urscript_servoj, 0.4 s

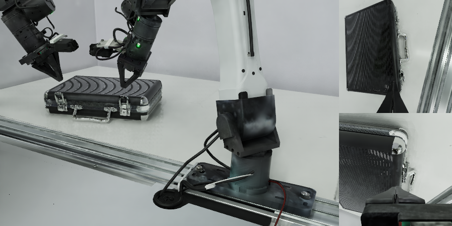R joints 58 107 78 -36 -11 -52, 210 -8 107, 7 46 -89, -92 -32 -24, 0. L joints -59 64 39 -35 -5 23, 155 171 114, 34 -38 -86, -94 -19 -28, 0. Camera -497 -514 318, 84 44 -32, 47 -88 1
servoj([1.0115, 1.8644, 1.3624, -0.6224, -0.1834, -0.9017]) # right
rq_move(255) # right
servoj([-1.0376, 1.1210, 0.6850, -0.6039, -0.0904, 0.4056]) # left
rq_move(255) # left

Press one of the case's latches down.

servoj([1.0188, 1.8631, 1.3421, -0.6177, -0.1644, -0.8806]) # right
servoj([-1.0669, 1.1726, 0.6830, -0.6087, -0.0979, 0.2843]) # left
